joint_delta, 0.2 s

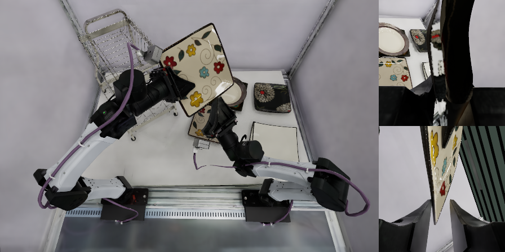R joints 61 66 29 74 16 -103, 228 -62 420, 61 54 58, -45 -37 81, 28. L joints -46 70 91 -26 -2 -38, 253 27 476, 72 -69 -11, -50 -62 60, 13. Camera -171 15 969, 49 1 -87, 2 -100 -1

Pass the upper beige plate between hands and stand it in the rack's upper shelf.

R551466410525584487499 L536494495531527504487
